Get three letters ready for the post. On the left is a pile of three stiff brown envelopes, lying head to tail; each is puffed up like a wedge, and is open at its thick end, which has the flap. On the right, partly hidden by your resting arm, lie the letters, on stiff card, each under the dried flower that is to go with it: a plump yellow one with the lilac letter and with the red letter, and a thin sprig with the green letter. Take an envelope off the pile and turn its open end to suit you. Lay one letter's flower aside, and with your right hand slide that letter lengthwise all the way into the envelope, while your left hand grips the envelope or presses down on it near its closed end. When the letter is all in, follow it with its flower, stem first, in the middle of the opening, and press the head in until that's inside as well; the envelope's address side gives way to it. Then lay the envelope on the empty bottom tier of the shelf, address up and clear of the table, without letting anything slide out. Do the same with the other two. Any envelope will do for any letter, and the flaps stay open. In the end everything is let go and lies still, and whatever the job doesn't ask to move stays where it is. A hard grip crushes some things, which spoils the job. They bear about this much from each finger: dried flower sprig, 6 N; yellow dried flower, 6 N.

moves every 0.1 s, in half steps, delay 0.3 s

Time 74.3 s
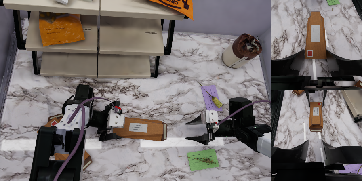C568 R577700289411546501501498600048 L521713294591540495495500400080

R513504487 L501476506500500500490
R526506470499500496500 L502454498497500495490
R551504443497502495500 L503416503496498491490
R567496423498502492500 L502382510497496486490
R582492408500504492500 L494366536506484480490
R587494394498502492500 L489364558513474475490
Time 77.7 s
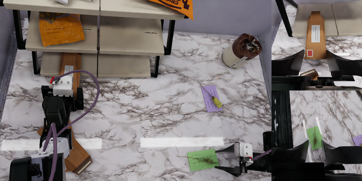C568 R603699265415552511512500599048 L463705325494539592600502506080

L508438543526506496490
L507438541526506498490
L506442537524506499490
L506456527520504499490
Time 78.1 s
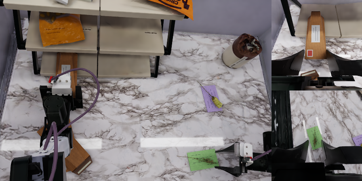C568 R603699265415552511512500599048 L462704326491538592600502508080

L507472515512504499490
L506484507506504499490
L505494503
hold
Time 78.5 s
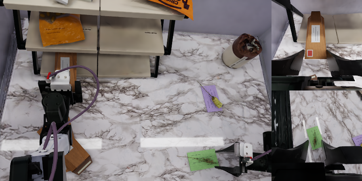C568 R603699265415552511512500599048 L462697330492529595600501508080

hold
hold
hold
hold
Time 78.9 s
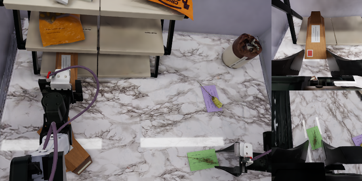C568 R603699265415552511512499599048 L463697331494528596600500506080

hold
R501516504504500499494 L498514511494500501490
R503530505506500499494 L497524523488500501490
R504544501504500499493 L496534538484500500490
R504550499 L497546540482500500490
R502540500 L499548525482500500490
R503534503 L500550516480500501490
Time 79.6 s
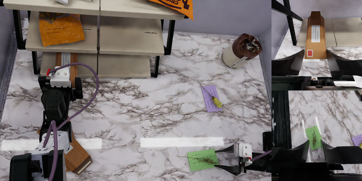C568 R603702265415552512512498599042 L463696335494528596600500506080

R503530505 L501544512482500500490
R503530503 L499538515484500502490
R502528500 L500536508484500502490
R502524498500498500500 L500536498484500502490
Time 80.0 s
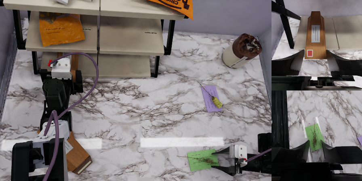C568 R603707265415552511512498599041 L462700341495534594600500506080

R501524494 L499534494486500501490
R500524492496500501500 L498534492486500501490
R500518492 L499534494486500503490
R501512494 L499534496486500503490
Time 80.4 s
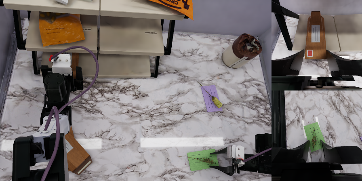C568 R603710265415552511512499599041 L462702343495538593600500506080

R501508496 L499530496488500503490
R501506496 L499526494490500502490
R501506494 L498522492493500504490
R501506494 L501520494493500504490
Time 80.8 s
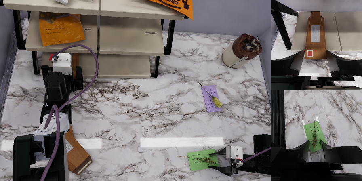C568 R603712265415552511512499599041 L462704343495541591600499506080

R501506494 L499520494495500503490
R501504496 L499520494495500503490
R502502498 L499518494495500503490
R502502498 L499512494
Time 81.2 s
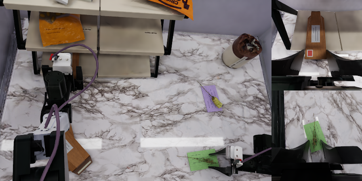C568 R603712264415552511512500599041 L462704343495541591600499506080

L499510496
R502502498 L501510496
R502502498 L501508496
R501502496 L501508496
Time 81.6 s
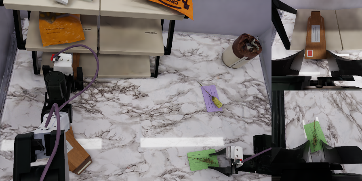C568 R603712264415551511512500599041 L462705343495542591600501505080

L501508496
L499508496
L501508496
L501508496
L499508496
L499508496
L499508496
L501506496
L499506496
L499508496
L499506496
L501506496
L499506496
L499506496
L499506496
L501506496498500498514
R500500500 L499506496498498498513
R500500500500500498476 L501488485498500498513
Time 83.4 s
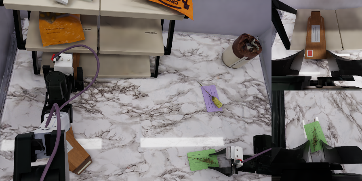C568 R603712264415551511512499599041 L462705343495542591600501505080

R500500500500500500476 L500452482
R500500500500500500482 L502410463513500501500
R500500502 L501374442519500502500
R498478492494500501500 L495364425515494503500
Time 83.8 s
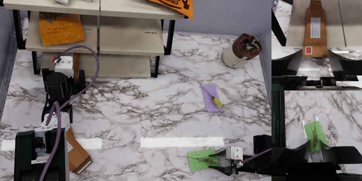C568 R603712264415552511512499599019 L463712339496550586600500505093

R496458482488500503500 L493376415509488502500
R502436502492500502500 L488414419496482501500
R508416533504500501500 L486450421484478502500
R519428576513502501500 L486474431475474499505
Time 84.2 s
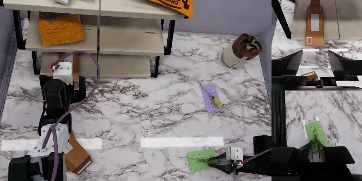C568 R603712261415552508512504599018 L464699327495550587600500506093

R528448596513506501500 L487486435473472498505
R539472618509508502500 L489480443473472498500
R547484633509510502500 L491464453479472497500
R552486648511510502500 L489454459481470496500
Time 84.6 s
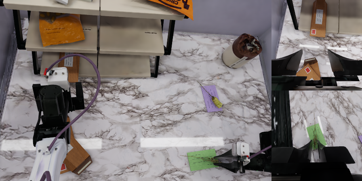C568 R605702267416553509513504599018 L462697314487562577599500517098

R553486654515510501500 L490454457480470494500
R553486652516508498500 L491462451478468493500
R549490645516508498500 L492468446475468491500
R541506616516508498500 L493474442473466488500
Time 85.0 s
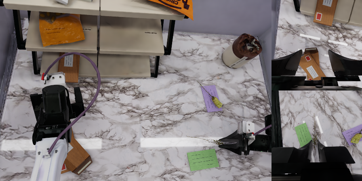C568 R613702286416553513519506598018 L462698305480576562596501529098

R531520591515506501500 L494476440472464486500
R517536558513504501500 L493486432466460479500
R512544544511504502500 L493498424461456474500
R508536535513502501500 L488510419458452470506
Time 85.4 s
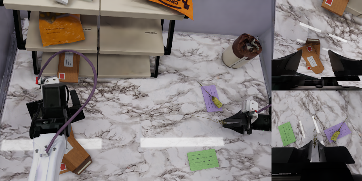C568 R619705302417554517522503598018 L462698296478587544591502542098

R504532528511502502500 L492514420459454466506
R503520524511502502500 L496508437469462470505
R503510524511502502500 L494502456480470476500
R503502524511502502524 L498492482493482485500
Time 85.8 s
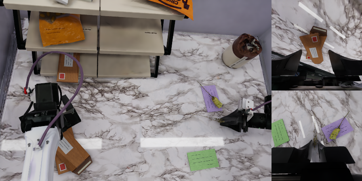C568 R619711304417554517522504597018 L460701283483597517579503561103

R503498522511502502524 L500486500502490491500
R502498520509502502519 L501484512507496496500
R502498520509502502500 L498484517508498498500
R502498518507502503500 L496484519508498500500
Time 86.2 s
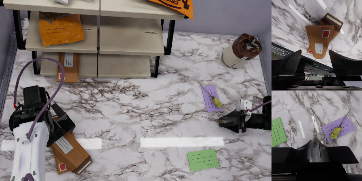C568 R620713304417554518522503597040 L459703275490599503571505570104

R501498514505500503500 L494484518508500500500
R500498510 L493486516508500500500
R498478502499500504500 L496492509506500501500
R497458495497500503500 L497494505
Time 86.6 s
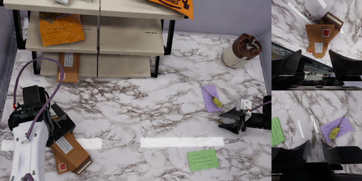C568 R620713305418553519523501597042 L460703277491600504571503571104

R497428495498498500500 L499494504
R496404493500496498500 L499494504
R493400477505488493510 L498494502
R488412456506482488510 L498494502
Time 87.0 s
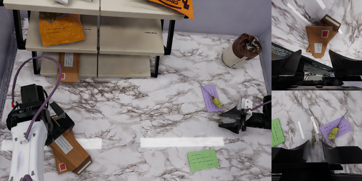C568 R620712305417552518523504597042 L459702277492600505570502571104

R476442413502470483518 L498494502
R469466382499462480512 L498496502
R457484356499452476520
R451496341498448474513
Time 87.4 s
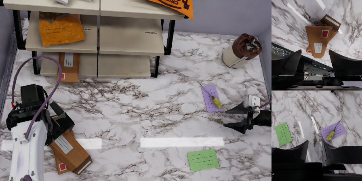C568 R620700303417554517520500598054 L459702277491599506570502571104

R453502349501448475519
R459510356501452475512
R469510382502460481513
R476508403500468484506
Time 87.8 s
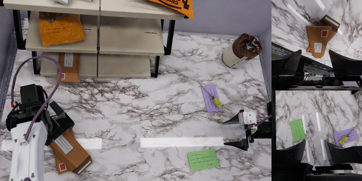C568 R612699283421561499499500600076 L459701277491599506570502571104

R488502439500478490500
R495500460500486492500
R500498473499490494500
R501498475499492494500
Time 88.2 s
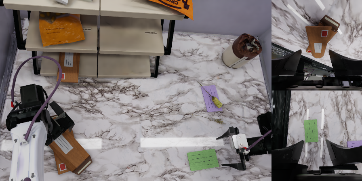C568 R607701270426567488484499599088 L459701277491599506571502571104

R501496477499492496500
R499496478499492496500
R499496480499492496500
R498498484498494498500
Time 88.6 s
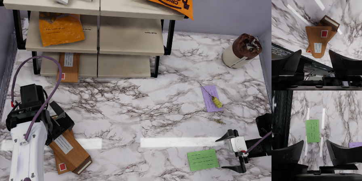C568 R607701269427567488483500599088 L459701277491599507571502571104

R500498490
R501500496
hold
hold
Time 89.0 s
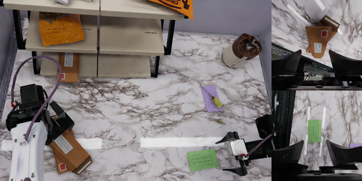C568 R607701267428568485480500598088 L459701277491599507571502571104

hold
hold
R500524510504502499500 L500512516503500495500
R502540516508502498500 L499520531508500492500
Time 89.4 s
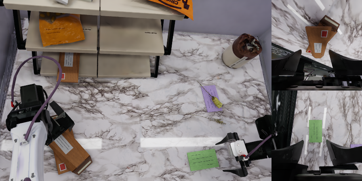C568 R607700266429568484479500598088 L459701277491599507571502571104

R502544518508502498500 L499522533508500492500
R502544518506502499500 L498532527505500493500
R500540518506502499500 L500534518
R501540512 L498536511
R500536510 L499534506
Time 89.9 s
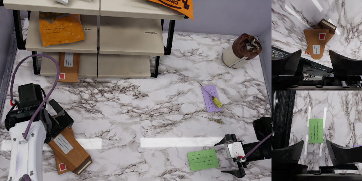C568 R607705266429568485479500598088 L459703281494599511570497571104

R500526510 L502532500
R500522510502502500500 L504534491493500497500
R500520508 L507536486491500496500
R499524504498502500500 L508540482489500496500
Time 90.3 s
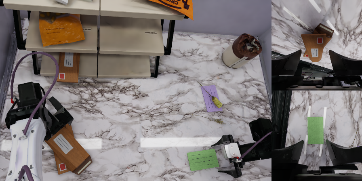C568 R607710266429569485479499598088 L458705284494599514570495571104

R498524502 L508542480488500494500
R499522504 L508538480489500496500
R499516506 L508532482491500496500
R500510508 L507526484491500496500
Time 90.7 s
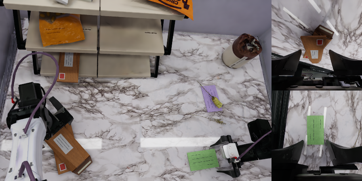C568 R607712266429568484479500598088 L458707284494599513570495571104

R500506508 L507524484491500496500
R500506508 L507524484491500496500
R500506508 L507524484491500496500
R500506508 L505520487493500497500
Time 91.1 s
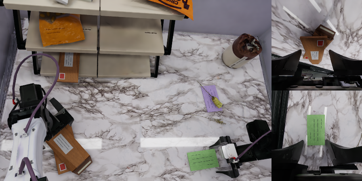C568 R607714265429568484479501598088 L458708283494599512570495571104

R500506508 L504512489
R499506506 L501504496
R501506504
R501506504
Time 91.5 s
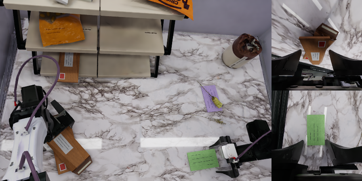C568 R607714266428568485479500598088 L459711281496600509570497571104

R501506504
R501506504
R501506504
R501506504500500500468 L500498500500500500464
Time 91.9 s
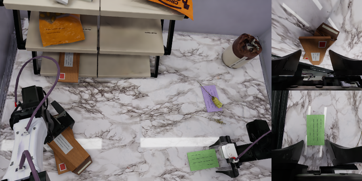C568 R607714266428568485479500598088 L459711281496600509570497571104

R501506504500500500468 L500498500500500500464
R501506504500500500476 L500498500500500500474
R503506503500500498490 L500498500500500500488
R503506503500500498490 L500498500500500500489
R503506503500500498490 L500498500500500500489
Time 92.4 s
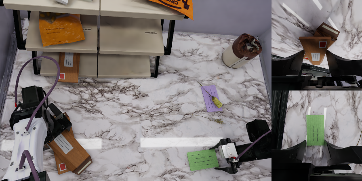C568 R606714266428567485480500598067 L459711281496600509570497571079

R503506503
R505506503
R502484491491500498490 L504480491487498495490
R501464479482498502490 L510462479475498489490
R500440492480502502490 L519448494473490488490
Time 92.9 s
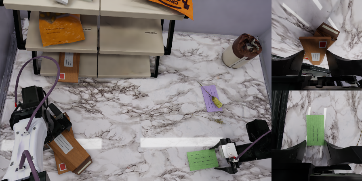C568 R606714266427567485480500598067 L459711281496600509570497571079

R498418511480506504490 L529446510475482487490
R491426543490514502490 L566462518481468490490
R483440561494520501490 L599478521486458491490
R470462583498528500490 L636490522490450492490
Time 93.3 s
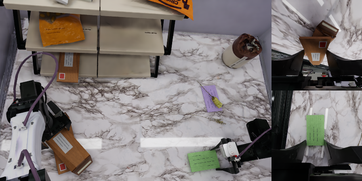C568 R606709266427566482480505598067 L459705282499600502568500573079

R456474602502532500490 L650494527493444495490
R448484614506532501490 L651496533496438499490
R447488617509532502490 L648500536498434500490
R456488596509526504490 L647504540498432502490
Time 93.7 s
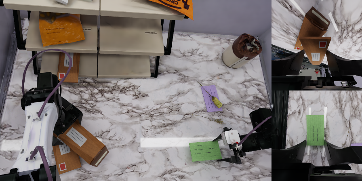C568 R605705276428569487488506599067 L476703285502600497556501583079

R465484580507520505490 L644508547501430504490
R478482556507514503490 L643514552501434506490
R485480540507508503490 L641516550504436507490
R490480529507504503490 L620522549505448505490
